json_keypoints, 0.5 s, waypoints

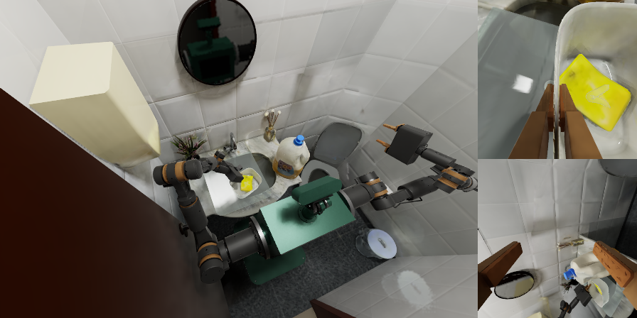R 184 -501 447, 93 0 -38, -38 5 -92, 72. L 396 115 72, 7 -57 -82, -96 -26 10, 3. Camera -57 300 1071, 48 -19 -86, -36 -93 0
{"right": {"points": [72.7, -500.9, 492.2, 201.2, -502.9, 489.2, 166.4, -498.6, 404.2]}, "left": {"points": [387.9, 183.3, 170.3, 385.3, 111.6, 73.5, 407.2, 117.4, 71.2]}}

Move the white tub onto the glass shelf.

{"right": {"points": [72.8, -501.0, 492.4, 201.2, -503.1, 489.4, 166.4, -498.7, 404.4]}, "left": {"points": [388.2, 183.2, 170.2, 386.9, 111.9, 73.2, 406.1, 117.0, 71.2]}}
